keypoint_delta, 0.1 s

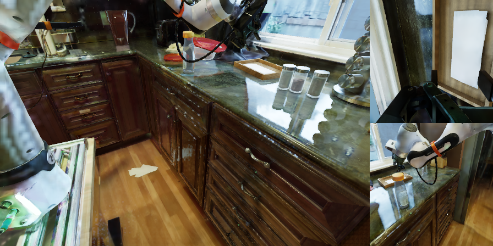R 310 162 893, 65 72 23, -69 69 -23, 58. Camera 293, -1 55 83, 100 2 0

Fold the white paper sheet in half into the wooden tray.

R486471490506496503488510495
